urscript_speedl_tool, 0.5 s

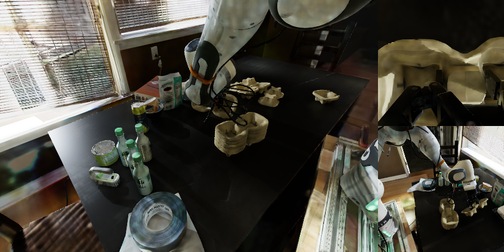R 101 436 771, 26 87 41, -84 -1 55, 57. Camera 540, -2 58 81, 100 4 0

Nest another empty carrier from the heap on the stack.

speedl(in_tool([0.001, 0.000, 0.000, 0.00, 0.00, 0.00]), a=5)
rq_move(207)
